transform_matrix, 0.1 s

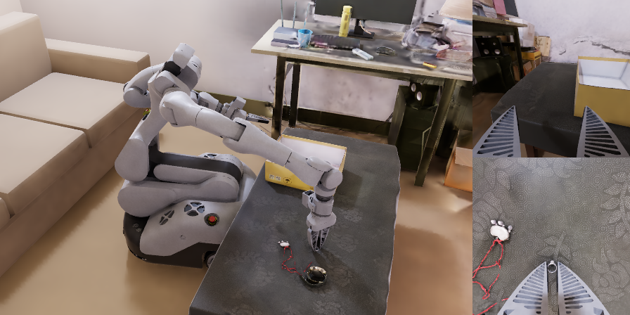R 579 -425 15, 0 0 -100, 82 57 0, 17. L 330 264 100, 93 1 -38, 1 -100 0, 119. Base. Camera 445 -1633 1221, -11 82 -56, 99 14 0
right matrix: -0.575 0.818 0.002 0.579 0.818 0.575 -0.001 -0.425 -0.002 0.001 -1.000 0.015; gripper: 0.017
left matrix: 0.376 0.008 0.927 0.330 0.002 -1.000 0.008 0.264 0.927 -0.001 -0.376 0.100; gripper: 0.119
base: 0.000 0.000 0.000

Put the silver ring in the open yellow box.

right matrix: -0.518 0.855 -0.006 0.570 0.855 0.518 -0.028 -0.421 -0.021 -0.019 -1.000 0.022; gripper: 0.000
